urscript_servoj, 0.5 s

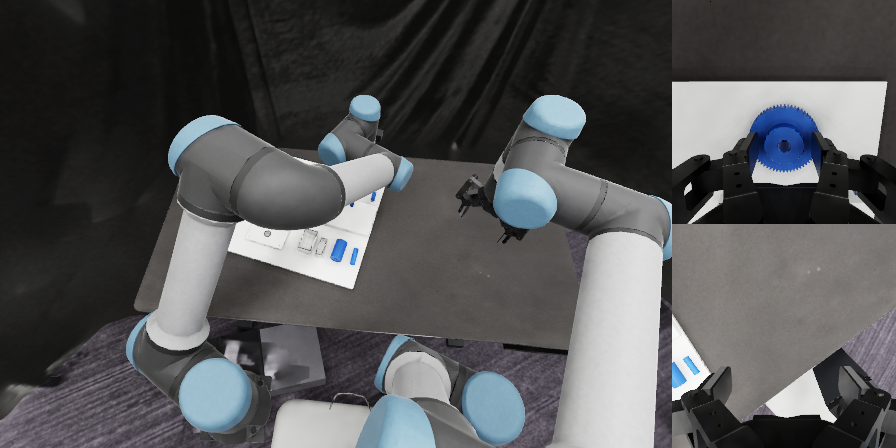R joints -205 -116 116 -89 -90 17, 330 -253 307, -2 1 -100, -66 -75 1, 85. L joints -213 -52 87 -125 -90 -18, 642 -9 37, 0 1 -100, -27 -96 0, 44. Camera -87 49 963, 52 0 -85, 4 -100 3
servoj([-3.5745, -2.0188, 2.0250, -1.5526, -1.5682, 0.2914]) # right
rq_move(0) # right
servoj([-3.7161, -0.9095, 1.5268, -2.1822, -1.5700, -0.3079]) # left
rq_move(123) # left

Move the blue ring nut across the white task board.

servoj([-3.7160, -0.9186, 1.5248, -2.1809, -1.5686, -0.3077]) # left
rq_move(255) # left
